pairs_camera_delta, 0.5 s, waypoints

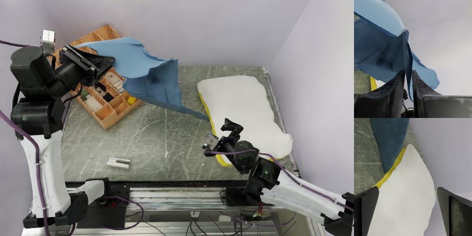R 169 46 847, -46 -63 62, 42 -77 -48, 91. L -189 -158 593, 45 -69 56, 43 -38 -82, 14. Camera 963, 4 -52 -85

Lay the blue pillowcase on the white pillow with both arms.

R: position x=-17 y=-2 z=-11 rotation rx=+0.4 ry=-5.1 rz=-2.8 grip=+1 | L: position x=+0 y=+0 z=+0 grip=-14
